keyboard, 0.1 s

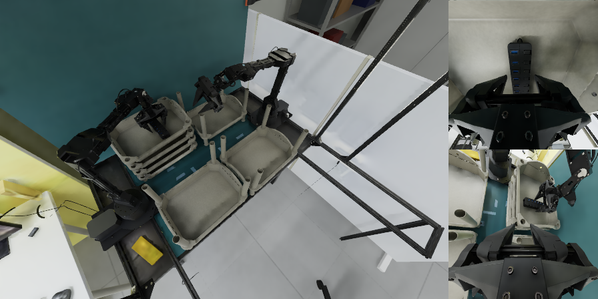R -121 523 581, -72 66 -21, -60 -46 65, 36. L -352 664 595, 2 100 2, 74 -3 67, 73. Camera 867, 0 83 56, 100 0 0

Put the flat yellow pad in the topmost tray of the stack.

L> d2 r12 s5 e2
